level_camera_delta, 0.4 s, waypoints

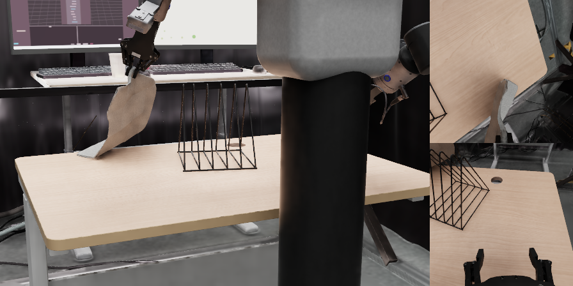R 259 186 1213, -43 56 71, 86 1 51, 70. L -190 114 1349, -37 90 23, -92 -39 4, 9. Camera 320, 0 20 98, 100 0 0

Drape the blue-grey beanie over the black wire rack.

L499462552506534509491
